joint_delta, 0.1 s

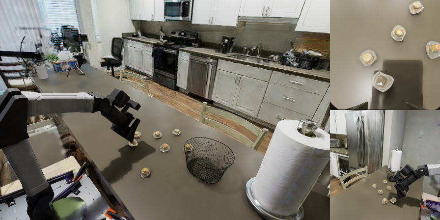R joints 7 90 72 -36 0 -1, 375 50 76, 58 8 -81, 14 -99 0, 64. Camera 74 -534 578, 59 65 -48, 75 -66 3

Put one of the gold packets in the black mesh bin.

R501515495520498504500
